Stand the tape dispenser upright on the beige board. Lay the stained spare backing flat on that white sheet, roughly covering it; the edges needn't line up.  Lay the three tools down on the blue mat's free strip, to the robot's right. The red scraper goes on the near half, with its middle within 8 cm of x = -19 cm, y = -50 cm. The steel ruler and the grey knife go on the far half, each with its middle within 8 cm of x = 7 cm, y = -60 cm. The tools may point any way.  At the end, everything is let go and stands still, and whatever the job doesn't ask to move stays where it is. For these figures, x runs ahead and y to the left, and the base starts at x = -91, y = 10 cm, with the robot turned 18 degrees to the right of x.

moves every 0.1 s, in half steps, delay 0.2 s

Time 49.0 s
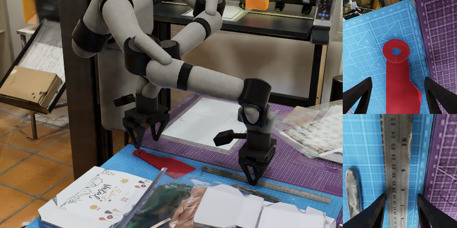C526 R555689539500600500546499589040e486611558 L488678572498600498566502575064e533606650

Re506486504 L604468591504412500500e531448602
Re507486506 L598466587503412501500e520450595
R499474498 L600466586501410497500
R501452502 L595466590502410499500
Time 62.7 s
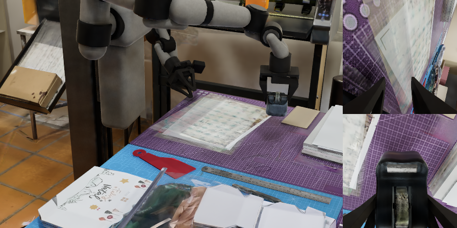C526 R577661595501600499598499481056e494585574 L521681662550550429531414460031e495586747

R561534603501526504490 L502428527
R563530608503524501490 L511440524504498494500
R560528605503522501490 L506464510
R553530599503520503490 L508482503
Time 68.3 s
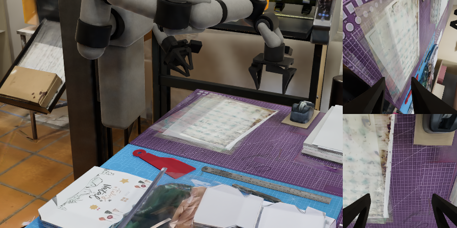C526 R575660615500600501586500450076e504592580 L519666670550551430531414460031e454571737

hold
hold
hold
hold
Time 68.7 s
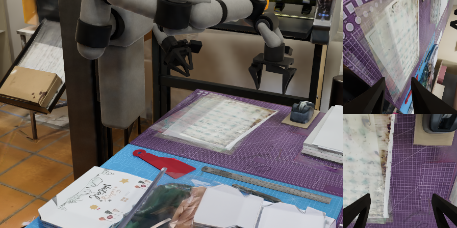C526 R575660615500600501586500450076e504592580 L519666670550551430531414460031e454571737

hold
hold
hold
hold
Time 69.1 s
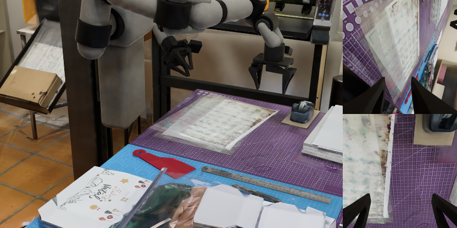C526 R575660615500600501586500450076e504592580 L519666670550551430531414460031e454571737

done
